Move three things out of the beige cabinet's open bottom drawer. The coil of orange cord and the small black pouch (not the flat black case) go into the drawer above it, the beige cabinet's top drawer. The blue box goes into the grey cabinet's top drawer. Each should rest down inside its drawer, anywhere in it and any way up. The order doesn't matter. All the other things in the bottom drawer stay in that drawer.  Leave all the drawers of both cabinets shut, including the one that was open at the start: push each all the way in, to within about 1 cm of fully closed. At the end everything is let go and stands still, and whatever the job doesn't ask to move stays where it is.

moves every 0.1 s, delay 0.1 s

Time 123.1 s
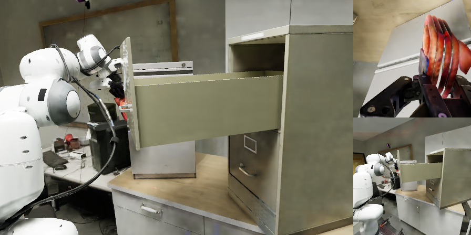C513 R437544536539585536419514557025e407522397

R506401470504493482490
R510401471504492482490
R520403470503490482490
R529405470503489482490
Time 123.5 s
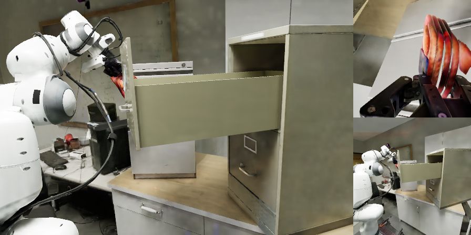C513 R438516529549576543418523553025e406521393

R545416467501487485490
R559425465500485487490
R568441455497483491490
R570452448496481494490
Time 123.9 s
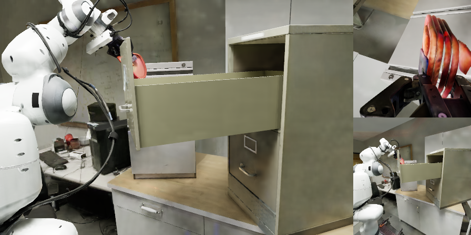C513 R451494520553569550416533543025e408520391

R565465438494480497490
R559473431493479499490
R552487425490479500490
R546499421488479502490
